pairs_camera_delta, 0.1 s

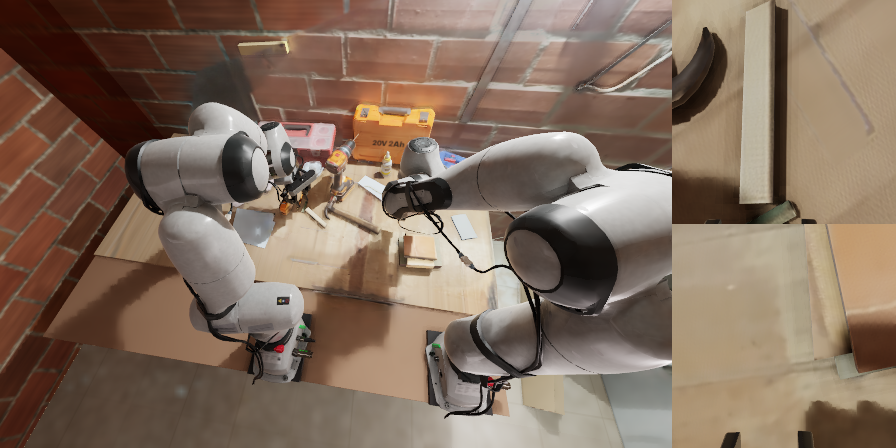R 242 -35 947, 8 47 88, -32 85 -42, 30. L -142 -95 1071, 19 60 78, -71 63 -31, 41. Camera 929, -7 -51 -86

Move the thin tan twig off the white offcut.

R: position x=-39 y=-70 z=+56 rotation rx=-1.6 ry=+4.1 rz=+8.9 grip=-1 | L: position x=+0 y=+0 z=+0 grip=-1
